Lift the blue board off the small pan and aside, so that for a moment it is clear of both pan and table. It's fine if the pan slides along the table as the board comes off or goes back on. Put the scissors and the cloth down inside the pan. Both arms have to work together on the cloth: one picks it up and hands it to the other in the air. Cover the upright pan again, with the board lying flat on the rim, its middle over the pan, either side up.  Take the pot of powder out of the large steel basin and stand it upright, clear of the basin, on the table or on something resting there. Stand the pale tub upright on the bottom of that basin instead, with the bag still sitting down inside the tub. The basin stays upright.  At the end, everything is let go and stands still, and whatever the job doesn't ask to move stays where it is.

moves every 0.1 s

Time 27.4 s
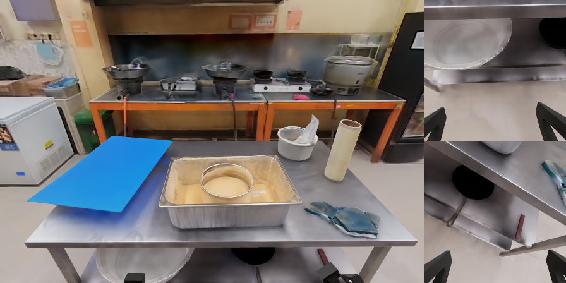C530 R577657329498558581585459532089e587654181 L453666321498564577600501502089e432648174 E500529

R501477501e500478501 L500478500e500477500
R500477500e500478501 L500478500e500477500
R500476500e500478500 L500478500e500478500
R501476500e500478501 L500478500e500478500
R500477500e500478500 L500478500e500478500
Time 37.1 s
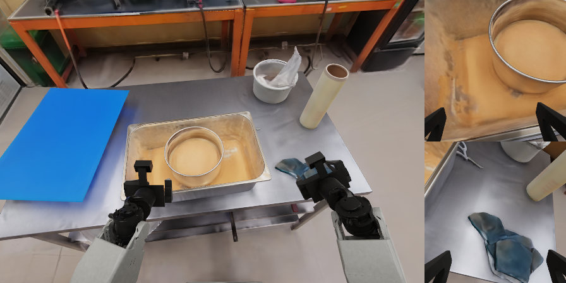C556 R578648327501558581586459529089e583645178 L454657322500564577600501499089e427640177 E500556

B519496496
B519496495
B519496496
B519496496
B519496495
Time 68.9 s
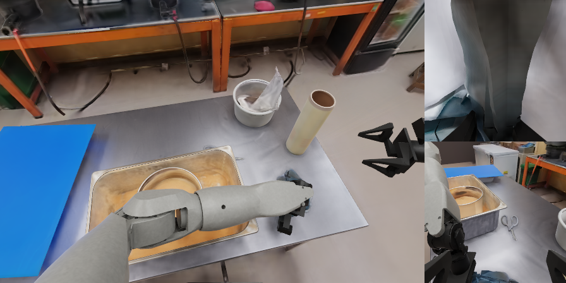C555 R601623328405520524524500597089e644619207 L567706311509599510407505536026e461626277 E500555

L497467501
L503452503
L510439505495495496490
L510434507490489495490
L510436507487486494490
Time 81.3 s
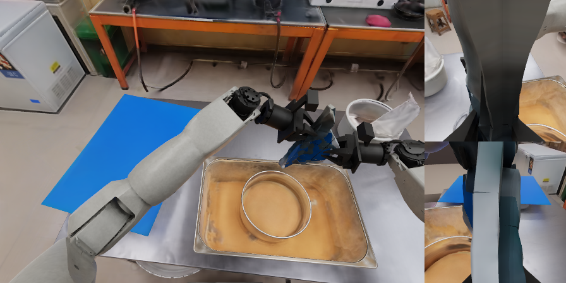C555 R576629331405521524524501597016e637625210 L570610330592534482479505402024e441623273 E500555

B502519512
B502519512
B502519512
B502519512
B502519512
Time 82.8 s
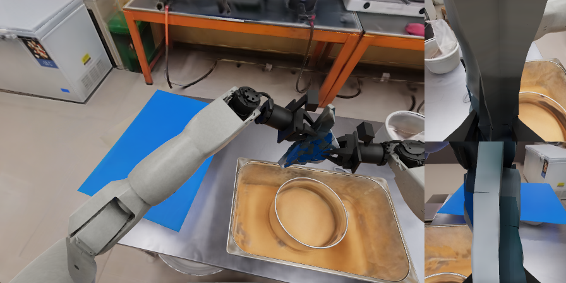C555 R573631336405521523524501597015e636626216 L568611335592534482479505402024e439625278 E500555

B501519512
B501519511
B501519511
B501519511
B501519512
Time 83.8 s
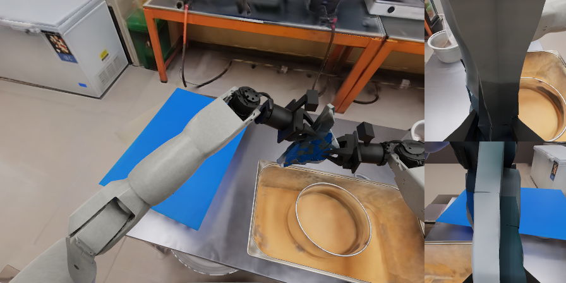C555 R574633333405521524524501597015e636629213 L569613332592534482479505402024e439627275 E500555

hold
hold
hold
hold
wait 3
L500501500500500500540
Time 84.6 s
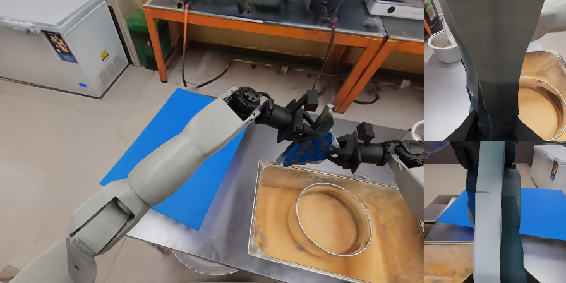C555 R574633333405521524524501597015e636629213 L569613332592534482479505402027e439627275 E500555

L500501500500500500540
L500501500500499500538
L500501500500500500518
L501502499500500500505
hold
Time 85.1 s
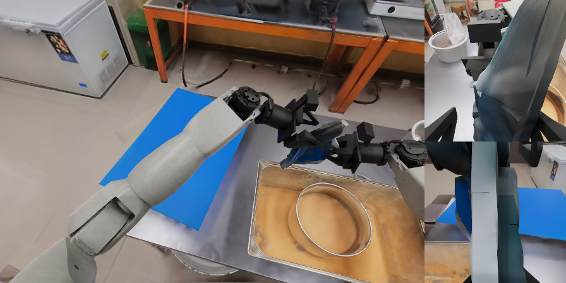C555 R574633333405521524524501597015e636629213 L569613333592534482479505402067e439627275 E500555

hold
hold
L490497502
L480494504
L466490506
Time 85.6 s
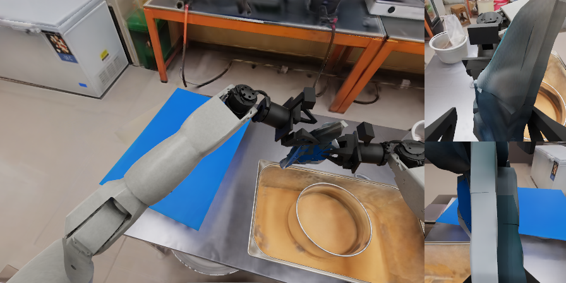C555 R574633333405521524524501597015e636629213 L565611333592534482479506402067e436627274 E500555

L455491509
L451497504495495497500
L450503499490490494500
L457516489487489493500
L471523486489492496500
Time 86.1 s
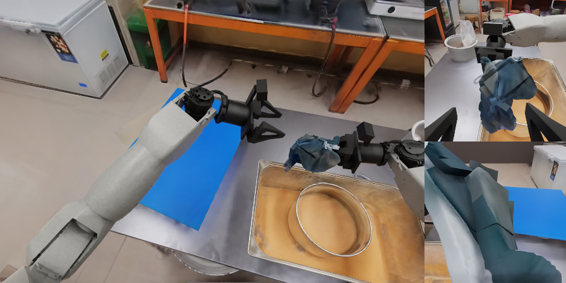C555 R577630331405521523524501597015e639626210 L545606332597524491491496400067e425627260 E500555

L474519487489493495500
L478510491491493495500
L474509492491492494500
L475513492492493495500
L473514489490492494500
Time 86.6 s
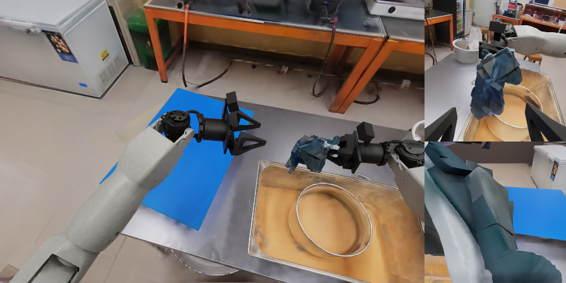C555 R577630331405521523524501597015e639626210 L534608329599514500502483401067e419633245 E500555

L477514490491493496500
L474513488490492494500
L477513491491493495500
L473512490490492494500
L476514490491493495500
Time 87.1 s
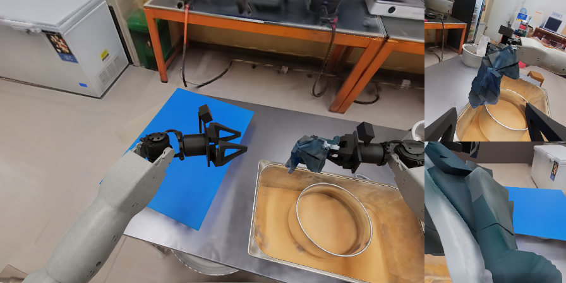C555 R577630331405521523524501597015e639626210 L522612325599504512513468406067e415637228 E500555

L474515488490492494472
L477514491491493495472
L474513489490492494484
L478514490491493496500
L475516488490492494500
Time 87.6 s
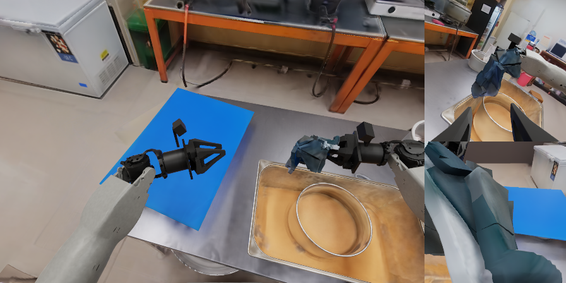C555 R577630331405521523524501597015e639626210 L508617321596496527522451416038e413638208 E500555

L479517490491493495500
L475518489490491494500
L480516490491493495500
L476518487490492493500
L481518490491493495500
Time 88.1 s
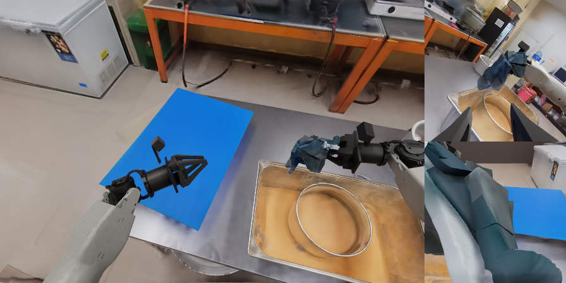C555 R577630331405521523524501597015e639626210 L497623318592493539527438427038e413638193 E500555

L475520489490491493500
L482518490491493494500
L475524488489491493500
L482520489492493495500
L472526487489490493500
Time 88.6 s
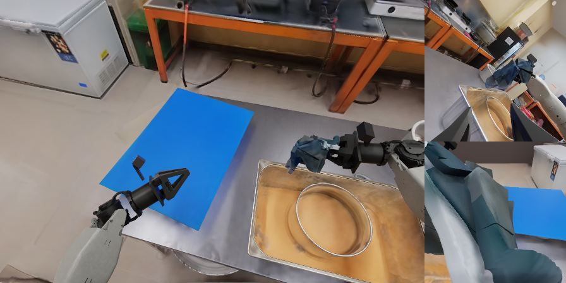C555 R577630331405521523524501597015e639626210 L483632313583491555529423443038e418636176 E500555

L465536484484487491500
L456542482481484489500
L458549478480485489500
L459546478482485488500
L457543479482484489500
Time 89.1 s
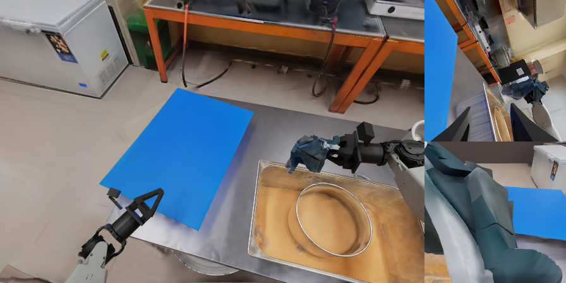C555 R577630331405521523524501597015e639626210 L461650305564497577524406476038e428632157 E500555

L457543480482484489500
L459542480482485488500
L459543481482485489500
L467544485487487490500
L476544491491490491500
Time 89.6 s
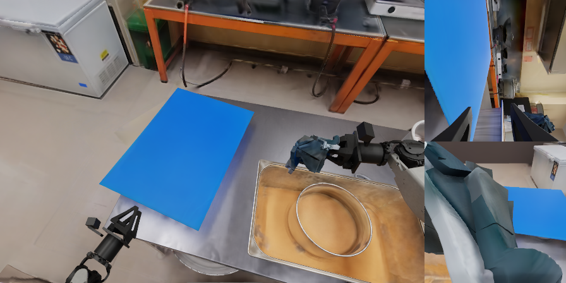C555 R577630331405521523524501597015e639626210 L441671297543510590508401507038e438631149 E500555

L490547499498495493500
L498544508506498495500
L502538511506499497500
L501529511504499498500
L499512507503500499500
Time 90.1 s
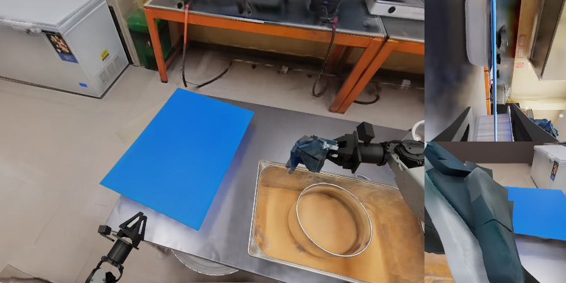C555 R577630331405521523524501597015e639626210 L440688300541501591500400501038e441636156 E500555

L499506503
hold
hold
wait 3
L505500509
L509499519
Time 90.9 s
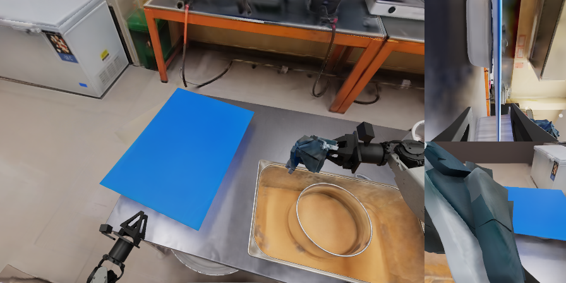C555 R577630331405521523524501597015e639626210 L441689301541501591500400501038e441637159 E500555

L513497526
L512495529
L512497527
L511499526
L511499526
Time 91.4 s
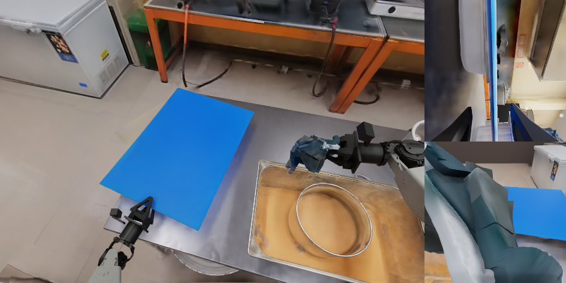C555 R577630331405521523524501597015e639626210 L447687314542501591500400501038e444642167 E500555

L512498527
L507498517501499500462
L503500507501499500462
L500502501500499500476
L499499499501499499494
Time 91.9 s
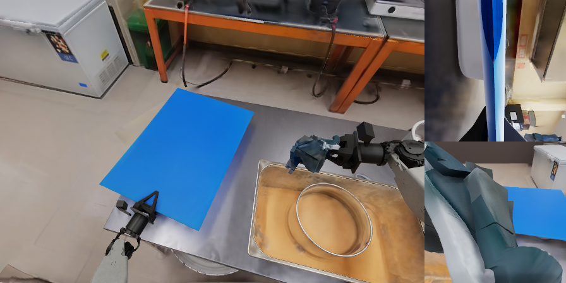C555 R577630331405521523524501597015e639626210 L450687320542501591501400501007e446644172 E500555

L499499500500500500494
L499499500500500500494
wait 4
L498493501505500497494
L497486501511500495494
L494476501511500495494
L493464504509500495494
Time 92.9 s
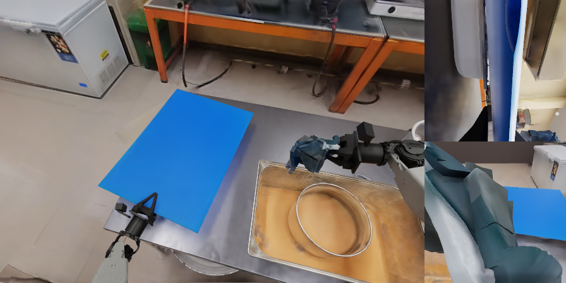C555 R577630331405521523524501597015e639626210 L449686318542496591499400497007e446644171 E500555

L484448504508496496494
L475436503508493496494
L468430502509490495493
L465428501511489494493
L464431501512489494493
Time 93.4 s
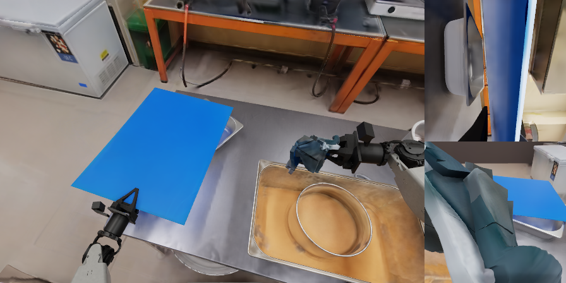C555 R577630331405521523524501597015e639626210 L434671317530502595503400501007e447641164 E500555

L465435501513490494493
L461445501513488494493
L456454500513486495493e513504503
L451461499513485495493
L450463499512486496493
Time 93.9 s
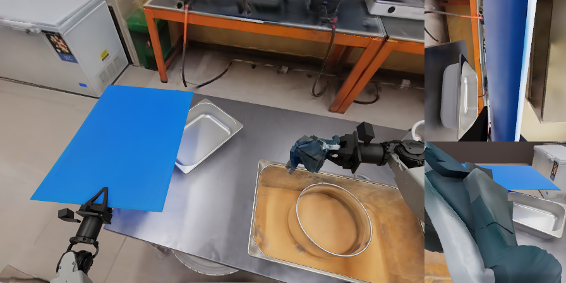C555 R577630331405521523524501597015e639626210 L411663314507501600502400501007e451641162 E500555

L452463500513487497493
L453460502513487498493
L453459502514486498493
L452459502514486498493
L460461502514489499493
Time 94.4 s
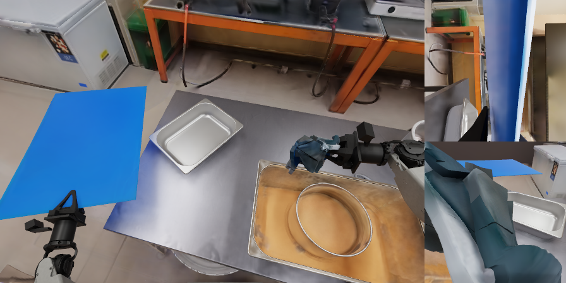C555 R577630331405521523524501597015e639626210 L386661310483501599502400501007e452642165 E500555

L470463504513492500493
L488465506513497501493
L501466508512501501493
L506466508512503501493
L504466508512502501493e502504508
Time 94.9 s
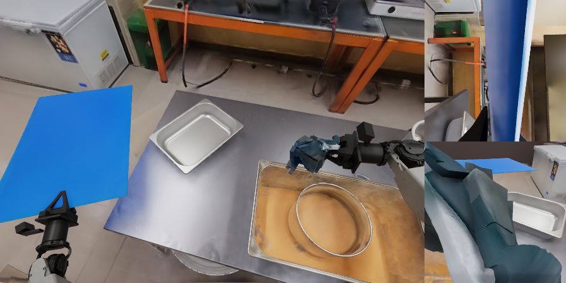C555 R577630331405521523524501597015e639626210 L382661310479501598501400501007e452643167 E500555

L500465507513500501493e502504508
L498464506513499501493
L498466505512500501493
L500475504509501501493
L502489503504501501493
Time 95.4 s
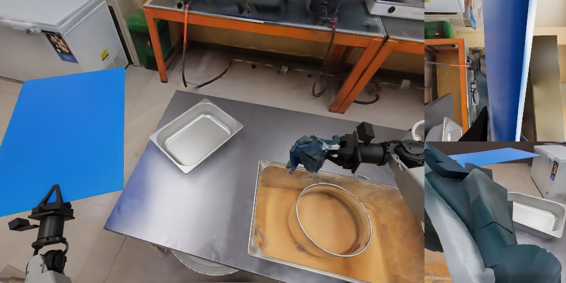C555 R577630331405521523524501597015e639626210 L381651312478489597502401489008e452644169 E500555

L502501501
L501507499
L500506498
L500503498
hold
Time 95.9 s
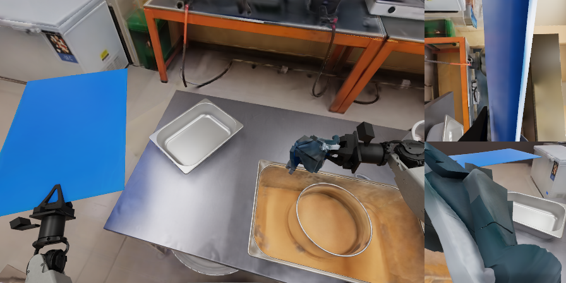C555 R577630331405521523524501597015e639626210 L381652312479490597502400491008e452644169 E500555

hold
hold
R490502510504501495490
R480503519507502490490
R466500532511502484490
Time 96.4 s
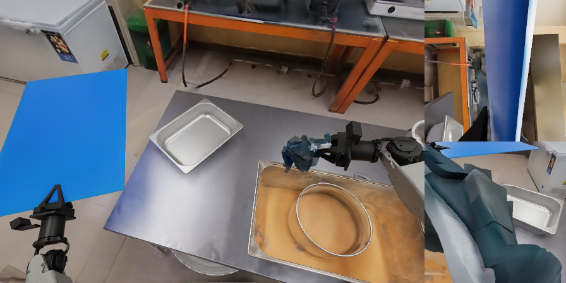C555 R572633335408530526525493596015e639627214 L381652312479490597502400490008e452644169 E500555

R459497541514503481490
R457496546516504480490
R471492529511502489490
R472492528510502489490
R483498520506502491490
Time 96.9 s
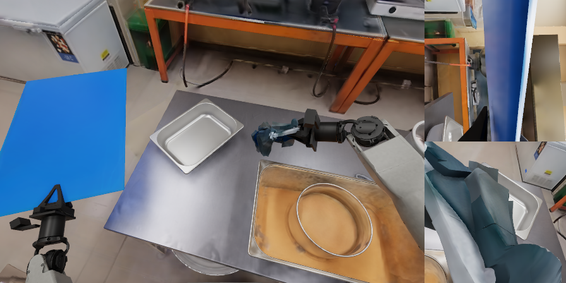C555 R556634351421548538524467591015e634628229 L381652312479490597502401490008e453644169 E500555

R474499527508502488490
R483495522507502492490
R473496528510502488490
R481498521507502491490
R469500528509502488490
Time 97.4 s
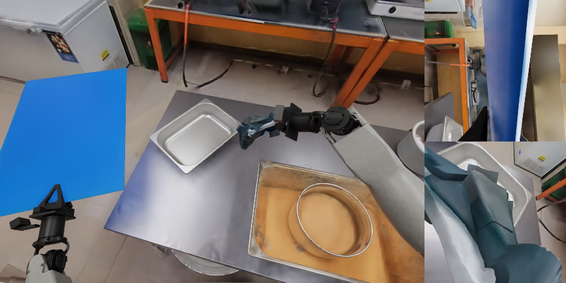C555 R545636362433558547519451585015e627628242 L381652312479490597502401490008e452644169 E500555

R461501539513504484490
R448508542513504482490
R441508540512502485490
R441510539512502485490
R444514540511503485490
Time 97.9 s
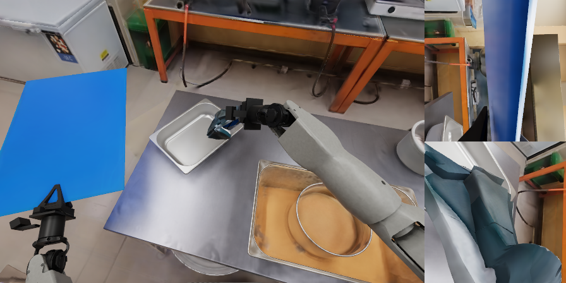C555 R521644380456564563504431572015e609628260 L381652312479490597502401490008e453644169 E500555

R443514539511503485490e442499536
R441514538511503485490e439497534
R443519534511503486490
R446524532511503486490
R461535521506502492490
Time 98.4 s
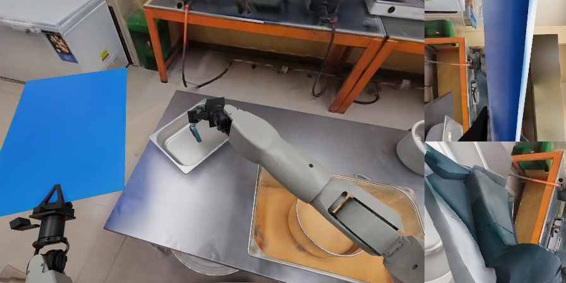C555 R496656396475559577488420559015e584627273 L381652312479490597502401490008e453644169 E500555

R476543512
R488549505
R496556501
R491550493
R487540489
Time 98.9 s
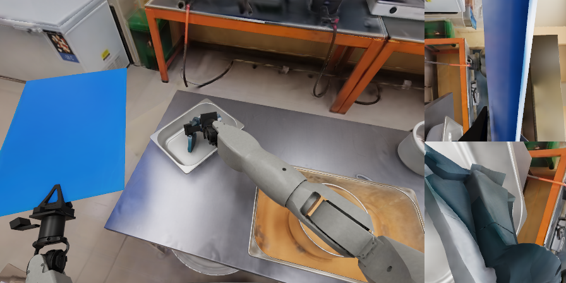C555 R493679398478559578488419558015e570629271 L381652312479490597502401490008e452644169 E500555

R477527484
R475525480
R478523481
R481526481
R489518488
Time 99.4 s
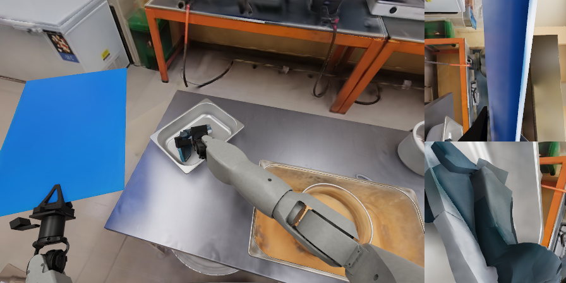C555 R482689390476559577488419558015e563631267 L381652312479490597502401490008e452644169 E500555

R495508494
R499502499
hold
hold
hold
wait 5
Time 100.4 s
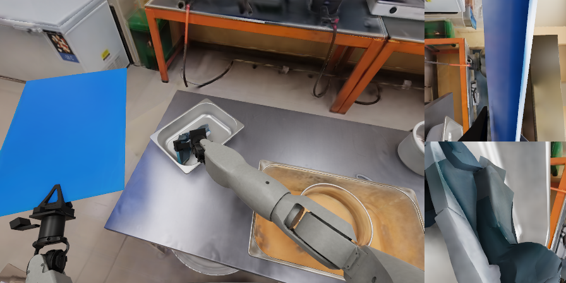C555 R481691389476560577488420558015e562632266 L381652312479490597502401490008e452644169 E500555

hold
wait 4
R500501500500500500528
R500501500500500500528
R500501500500500500522
R501501500500500500505
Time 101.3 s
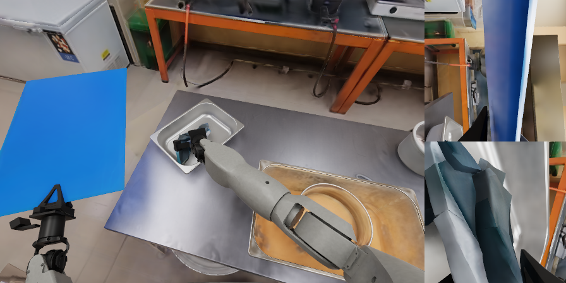C555 R481690389476559577488420558041e562632266 L381652312479490597502401490008e452644169 E500555

hold
hold
hold
R503495491
R505489483
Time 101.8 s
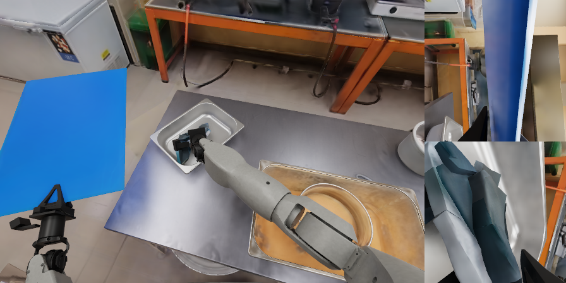C555 R480687388476559577489419558041e564632266 L381652312479490597502401490008e452644169 E500555

R509474479
R519472477498501499500
R528460492497503498500
R530449507497503498500
R535443517499504498500
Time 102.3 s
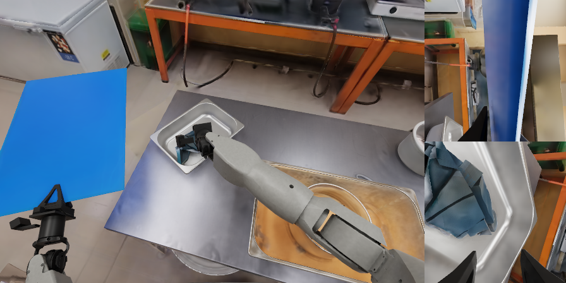C555 R489670381480565574488424564041e579633265 L381652312479490597502401490008e452644169 E500555

R539443519500504499500
R550463511497505498500e530493504
R559479504496506497500e532498496
R565498495495506497515
R569509489493505497515
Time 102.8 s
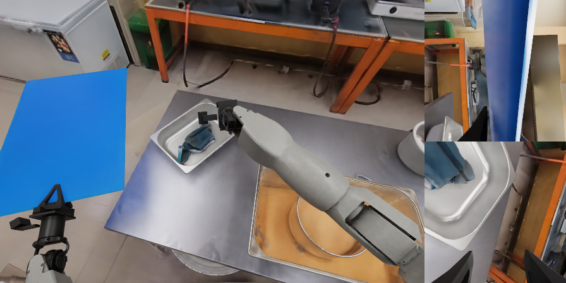C555 R515653386488568572492427568051e595628268 L381652312479490597502401490008e452644169 E500555

R574509491494506497508
R576504494495507497500e540500480
R574503493495506497500e536500479
R570505491495505498500
R567509488493505497500
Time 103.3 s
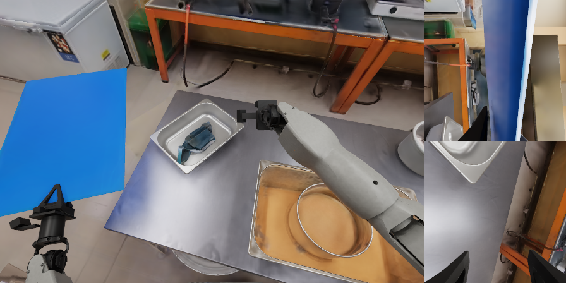C555 R547652384498574567498433574055e612627261 L381652312479490597502401490008e453644169 E500555

R571508489493506497500
R573504491495506497500
R573504490495506497500e531494479
R569510485492506499500e527495478
R564518479490506500500
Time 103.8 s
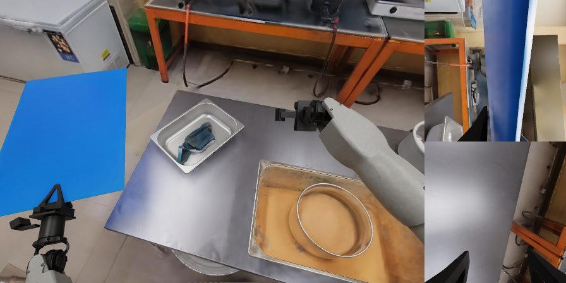C555 R583653381507580559505440580055e628622253 L381652312479490597502401490008e453644169 E500555

R560524473486507502500
R563525471484509504500
R564525471484510505500
R563526470484509504500
R561528467483509504500
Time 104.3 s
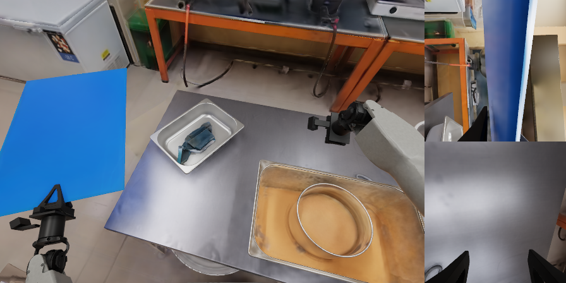C555 R614665366506594532523467592055e640616244 L381652312479490597502401490008e453644169 E500555

R561528467483509504500
R561527468484509505500
R562526469484509505500
R562525468483509505500
R561525468484510505500
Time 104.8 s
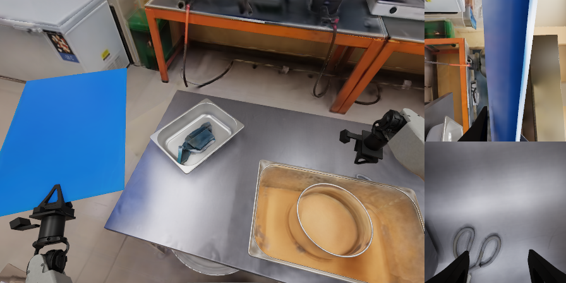C555 R640677351501600505537495593055e646612241 L381652312479490597502401490008e453644169 E500555

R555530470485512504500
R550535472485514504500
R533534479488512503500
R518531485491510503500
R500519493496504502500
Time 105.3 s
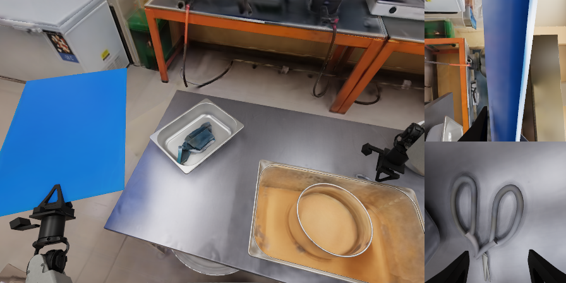C555 R664692338494598482557518580055e645611245 L381652312479490597502401490008e453644169 E500555

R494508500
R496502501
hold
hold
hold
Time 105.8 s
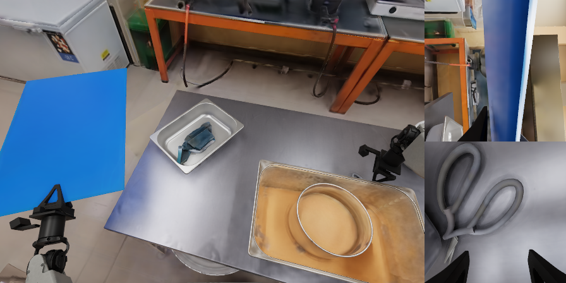C555 R662693338493598482556519580055e644612245 L381652312479490597502401490008e453644169 E500555

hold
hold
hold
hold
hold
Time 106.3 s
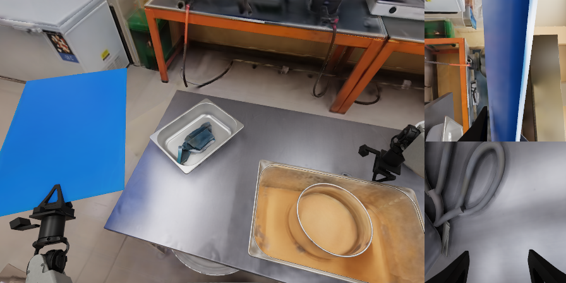C555 R662693338493598482556519580055e644612245 L381652312479490597502401490008e453644169 E500555

R492502500499502497500
R483503501498505494500
R471505501498506491500
R462508501498507489500
R455509501497508488500
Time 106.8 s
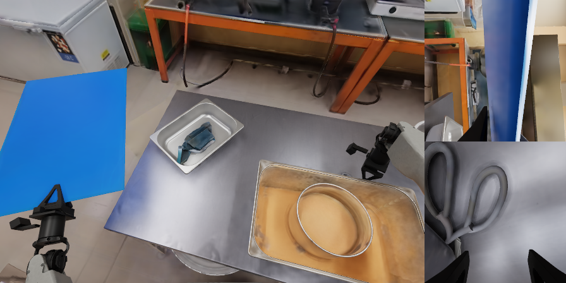C555 R653694339506598480568511573055e642614245 L381652312479490597502401490008e453644169 E500555

R455511500496508488500
R464507502498506491500
R474501506500505493500
R488498505500503497500
R495502502
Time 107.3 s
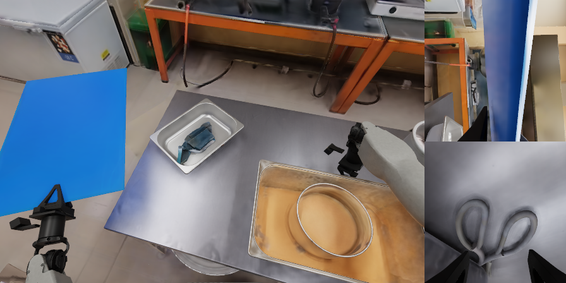C555 R638696340517596476574504567055e635619248 L381652312479490597502401490008e453644169 E500555

R500504497
R502504497
R501503497
R501503497
R501502499
hold
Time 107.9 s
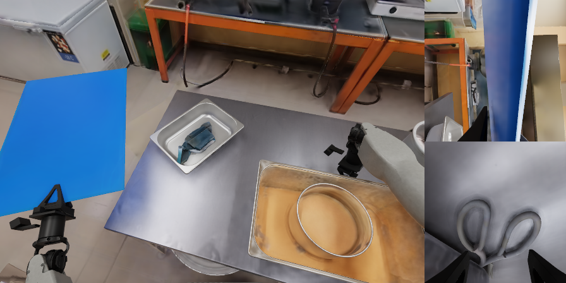C555 R638696339516596475575505566055e635619248 L381652312479490597502401490008e453644169 E500555

hold
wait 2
R501506498
R502512495500499499500
R503518492
R503522490
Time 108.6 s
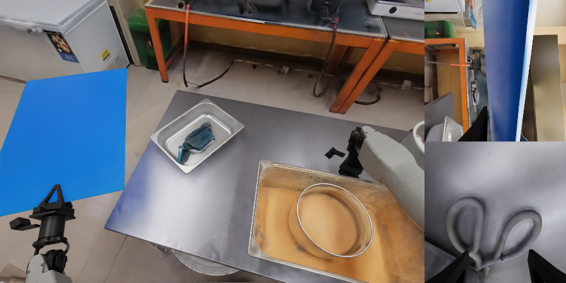C555 R641700338518595475574503567055e634620247 L381652312479490597502401490008e453644169 E500555

R501521492
R500518494
R498513497
R498509499
R498506500500499501460e492508498
